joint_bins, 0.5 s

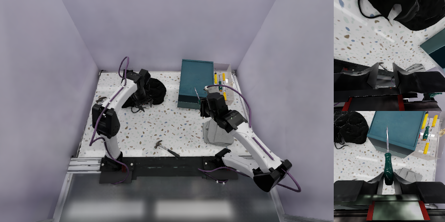R joints 31 55 59 -43 17 14, 255 -196 232, 78 14 -61, 17 -99 0, 29. L joints -24 108 100 -77 0 -58, 312 134 153, 8 -3 -100, 56 -83 7, 42. Camera -173 12 964, 49 0 -87, -1 -100 0

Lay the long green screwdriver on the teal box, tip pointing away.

98 164 148 146 123 122 0 160 131 124 136 126 157 121
